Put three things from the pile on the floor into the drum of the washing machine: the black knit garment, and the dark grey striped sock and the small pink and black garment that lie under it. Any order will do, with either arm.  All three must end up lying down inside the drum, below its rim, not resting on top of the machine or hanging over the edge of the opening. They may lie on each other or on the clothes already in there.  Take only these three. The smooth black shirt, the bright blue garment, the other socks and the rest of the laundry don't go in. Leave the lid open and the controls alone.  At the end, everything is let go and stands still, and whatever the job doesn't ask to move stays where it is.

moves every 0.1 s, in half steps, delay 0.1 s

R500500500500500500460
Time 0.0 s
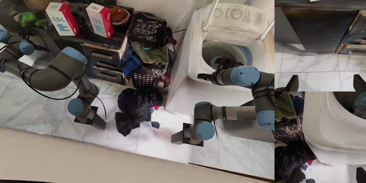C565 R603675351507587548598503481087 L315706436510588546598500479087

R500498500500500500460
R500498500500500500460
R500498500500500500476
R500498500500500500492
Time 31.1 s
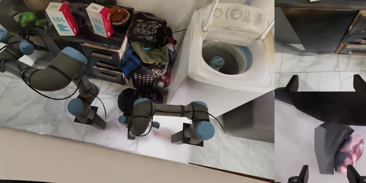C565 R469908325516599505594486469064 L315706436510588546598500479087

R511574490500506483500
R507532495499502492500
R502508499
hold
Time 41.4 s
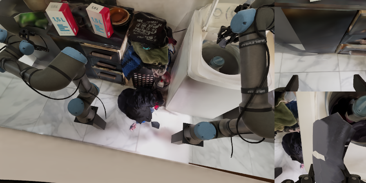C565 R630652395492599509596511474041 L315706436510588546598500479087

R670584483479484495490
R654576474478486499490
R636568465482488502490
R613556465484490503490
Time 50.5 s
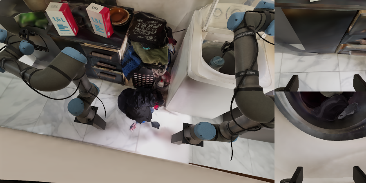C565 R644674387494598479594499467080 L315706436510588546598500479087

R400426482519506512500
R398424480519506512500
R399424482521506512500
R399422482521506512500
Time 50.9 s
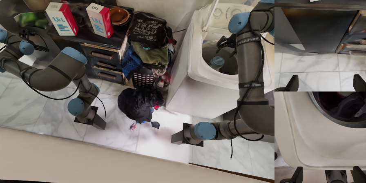C565 R626661384486599492593510464080 L315706436510588546598500479087

R400422482521506512500
R400422482519506512500
R400420482521506512500
R400422482521506512500
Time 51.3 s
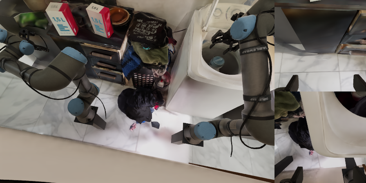C565 R608647380479598505590522462080 L315706436510588546598500479087

R400422482521506512500
R398422480521506512500
R407426483519506512500
R414432483518506511500
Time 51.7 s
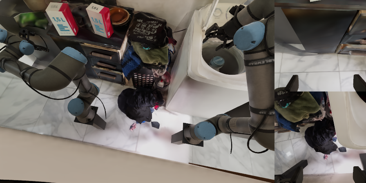C565 R589633377472594519587533463080 L315706436510588546598500479087

R428442487516506509500
R434448487513504508500
R462468494508502506500
R482486498
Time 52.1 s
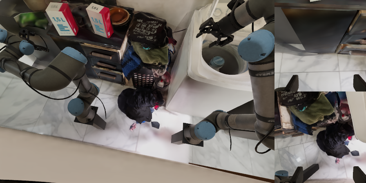C565 R577623374468591527584541463080 L315706436510588546598500479087

hold
hold
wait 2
R493504509
R471518527496502499500
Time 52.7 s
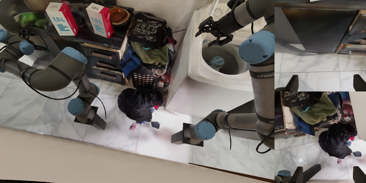C565 R577623374468590528584541464080 L315706436510588546598500479087

R438538553493502498500
R401564581491504499500
R367590599489504499500
R334624608487506498500
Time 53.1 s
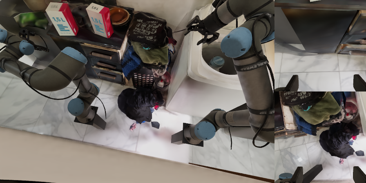C565 R561633387469592524583539460080 L315706436510588546598500479087

R303656609485506494500
R278690598485508494500
R353632559490506495500
R344654544488506496500
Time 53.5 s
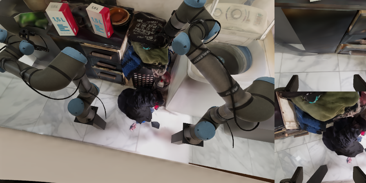C565 R525663405472595517582533453080 L315706436510588546598500479087

R313700533487508494500
R335678524490506495500
R339696501489508493500
R321744478489508491500
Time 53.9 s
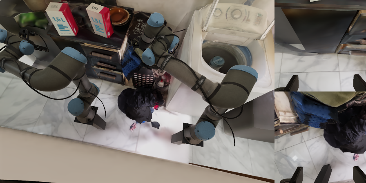C565 R499691409475596513581528448080 L315706436510588546598500479087

R344716478489508491500
R363728452490508491500
R361770423492510490500
R380738427493506492500
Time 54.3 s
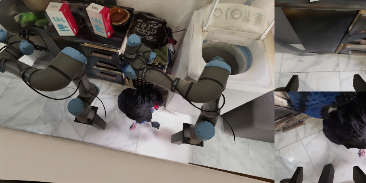C565 R467740400482598507579519441080 L315706436510588546598500479087

R407740409495508491500
R419774382494510489500
R433740392494508489500
R463730386494506489500
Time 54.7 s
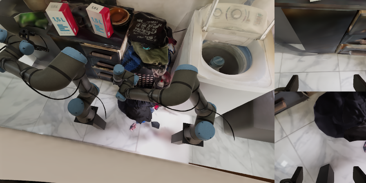C565 R451787381489599504577512437080 L315706436510588546598500479087

R484752364496508489500
R490722379497508491500
R516704382499508490500
R540716372501508489500
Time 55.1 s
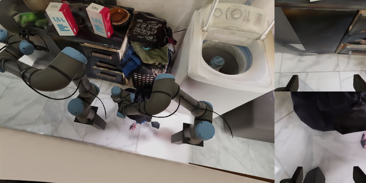C565 R449820363493600503574507434080 L315706436510588546598500479087

R539688387501506489500
R554664399501506491500
R572668397501508491500
R605710368501508489500
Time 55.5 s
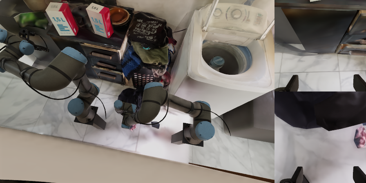C565 R459859339500600504571502430080 L315706436510588546598500479087

R607672393503508490500
R602640416504506492500
R588608436504506494500
R570576457
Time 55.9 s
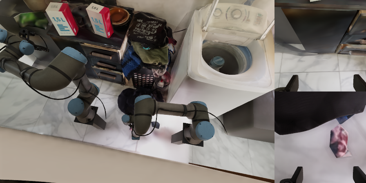C565 R477887322505600506568500427080 L315706436510588546598500479087

R544544474
R522520490
R508508497
R504504499
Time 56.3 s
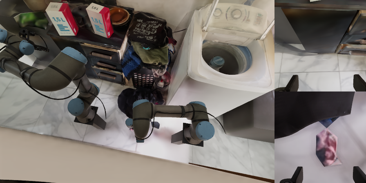C565 R482892319506600506568501426080 L315706436510588546598500479087

hold
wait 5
R501534504499502498500
R513608512499504498500
R528676520499508498500
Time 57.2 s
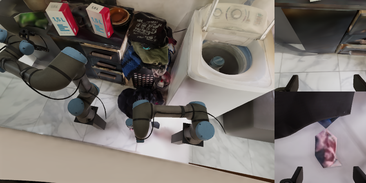C565 R483899319507600506567500426080 L315706436510588546598500479087

R536664519500508500500
R523588511
R508522504
hold
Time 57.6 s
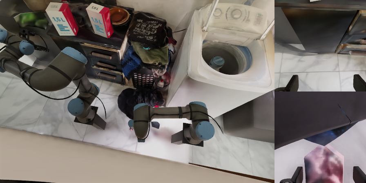C565 R488920321507600505565500424080 L315706436510588546598500479087

hold
hold
R498498501500500500460
R498498501500500500460
R498498501500500500460
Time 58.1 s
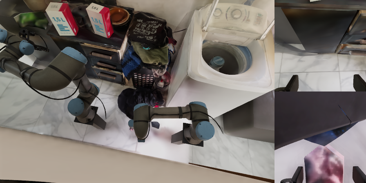C565 R488920321507600505565500424061 L315706436510588546598500479087

R498498501500500500474
R498498501500500500479
R498498501500500500479
R500500500500500500479
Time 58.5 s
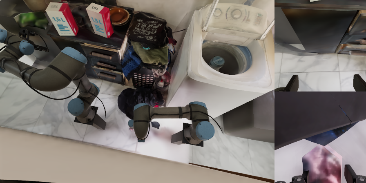C565 R488919321507600505564499424057 L315706436510588546598500479087

R500500500
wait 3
R497492499
R497482497
R492464494
R490454491
R485438486
R484428484
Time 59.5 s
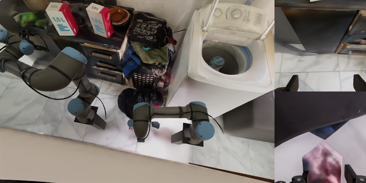C565 R486911320507600505564499424057 L315706436510588546598500479087

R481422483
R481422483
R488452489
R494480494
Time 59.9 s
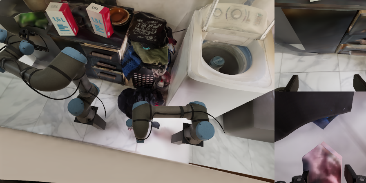C565 R483898318507600505564500424049 L315706436510588546598500479087

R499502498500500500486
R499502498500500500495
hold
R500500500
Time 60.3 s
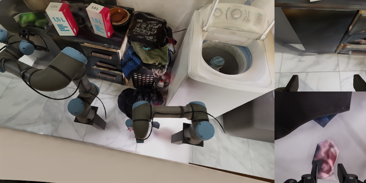C565 R483898318507600505564500424035 L315706436510588546598500479087

hold
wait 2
R500500500500500500540
R500500500500500500540
R500500500500500500540
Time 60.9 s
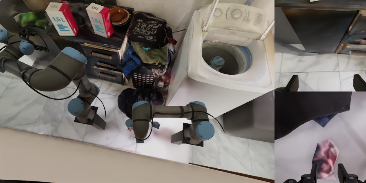C565 R483898318507600505564500424050 L315706436510588546598500479087

R500500500500500500530
R500500500500500500517
hold
hold
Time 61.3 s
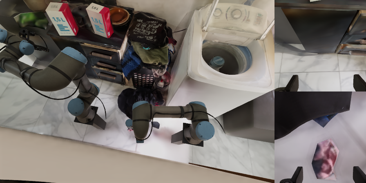C565 R483898318507600505564500424080 L315706436510588546598500479087

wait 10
R497526499500510500500
R494584496500534500500
R498636494500554500500
R504628494500550500500
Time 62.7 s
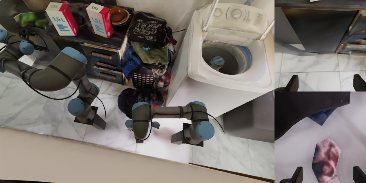C565 R482911317508600504550500413080 L315706436510588546598500479087

R506568498500526500500
R503518501500508500500
hold
hold
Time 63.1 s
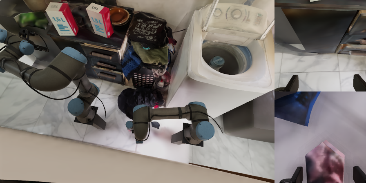C565 R483919317508600503540500408080 L315706436510588546598500479087

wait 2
R500500500500500500460
R500500500500500500460
R500500500500500500460
R500500500500500500474
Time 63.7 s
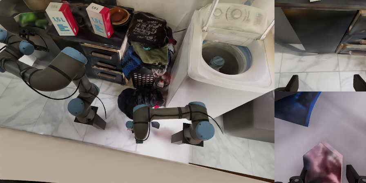C565 R483919317508600503540500408056 L315706436510588546598500479087

R500500500500500500479
R500500500500500500479
R500500500500500500479
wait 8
R500492500
R497484499
R493470498
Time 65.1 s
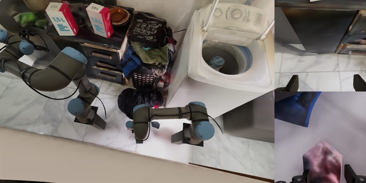C565 R483918317509600503540500408056 L315706436510588546598500479087

R489460498
R490446495
R487438494
R485430493
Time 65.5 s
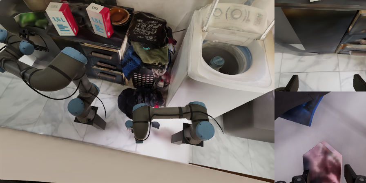C565 R482910316508600503539500408056 L315706436510588546598500479087

R485426494
R490450495
R492478496
R497500497
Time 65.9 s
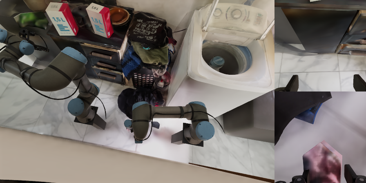C565 R481900316508600503539500408056 L315706436510588546598500479087

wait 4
R497476499
R497450499
R497416499
R498400501
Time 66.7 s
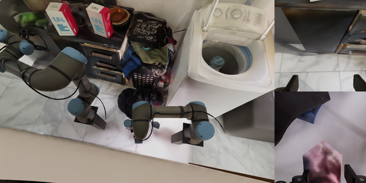C565 R480893315508600503540500408056 L315706436510588546598500479087

R506380504503496501490
R514372510503494503490
R524368515504490505490
R527370516504490505490
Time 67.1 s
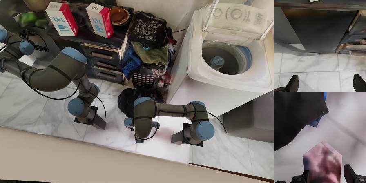C565 R483871316507600505543502410056 L315706436510588546598500479087

R533370520506490504490
R531370521506490504490
R533372520503490503490
R533372520503490503490
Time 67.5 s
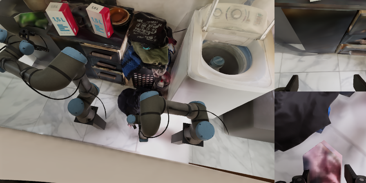C565 R489847320504600508549505413056 L315706436510588546598500479087

R534372520503492503490
R534370520506492504490
R534370520506490504490
R535372522506490504490
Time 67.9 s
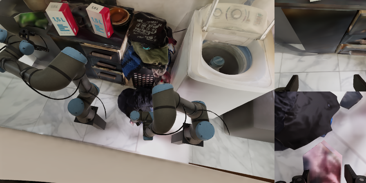C565 R495824323501599511553509416056 L315706436510588546598500479087

R535372522504490505490
R538372523504492505490
R538372523506490504490
R540374524505490502490
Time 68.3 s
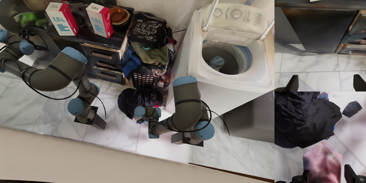C565 R501801327498599514558513420056 L315706436510588546598500479087

R540374524505490502490
R543376525503490503490
R543376525504490505490
R545378527504490505490
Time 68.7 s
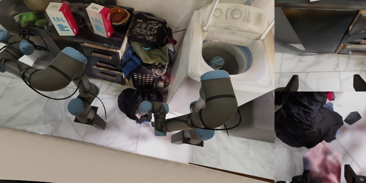C565 R509778331495599516563516424056 L315706436510588546598500479087

R546376529506492504490
R546378529506492504490
R547376530506492504490
R547378530504490505490
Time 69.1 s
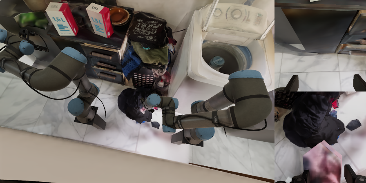C565 R517755336491598519567520429056 L315706436510588546598500479087

R547378530504490505490
R548378530504490505490
R549378532505490502490
R552380533505490502490
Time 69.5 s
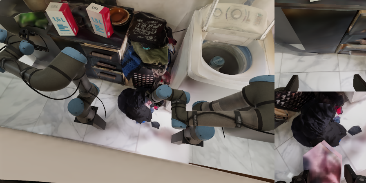C565 R526733341487597521571523434056 L315706436510588546598500479087

R552380533506490504490
R554382532504492505490
R554382534504492505490
R555382536503490503490
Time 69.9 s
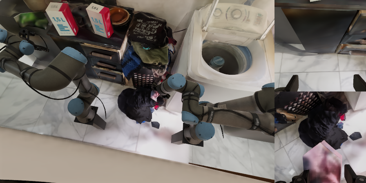C565 R534714346484596522574527438056 L315706436510588546598500479087

R555382536506490504490
R555384536506490504490
R557384535506490504490
R557384535503490503490
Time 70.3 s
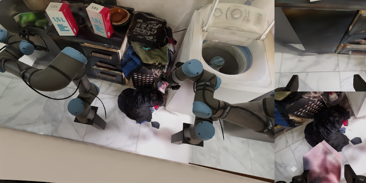C565 R545690354480595524577531445056 L315706436510588546598500479087

R557384535503490503490
R557386535504492505490
R557386535506490504490
R557386535506490504490
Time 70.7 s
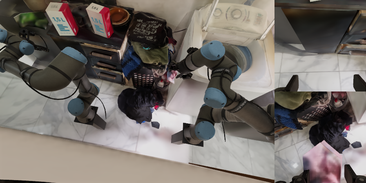C565 R555669360476594526580534450056 L315706436510588546598500479087

R557386535505490502490
R557386535503492503490
R557386535503492503490
R557386535503490503490
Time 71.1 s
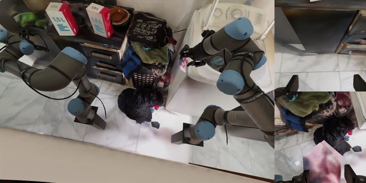C565 R566647367472592526582537456056 L315706436510588546598500479087

R554394534505490502490
R549402532503492503490
R541418526503494503490
R536426524503494503490
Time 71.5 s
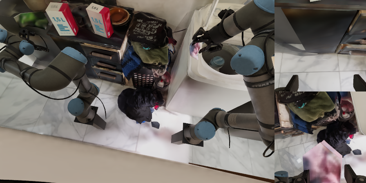C565 R575629372468591527583540462056 L315706436510588546598500479087

R522458514
R511482507
hold
hold
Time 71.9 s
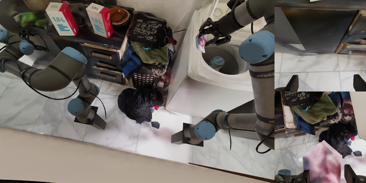C565 R577623374467590527584541464056 L315706436510588546598500479087

R505504502
R513512512501498496490
R524522528499496492490
R538534544500494487490
R555546555499492485490
R570556562500488481490
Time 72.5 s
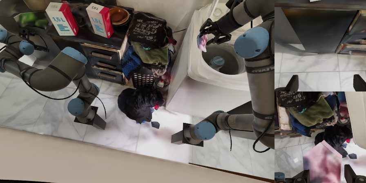C565 R584629381472592526587535467056 L315706436510588546598500479087

R585566568497486480490
R600574569495484479490
R616582566493484481490
R629588561491482480490
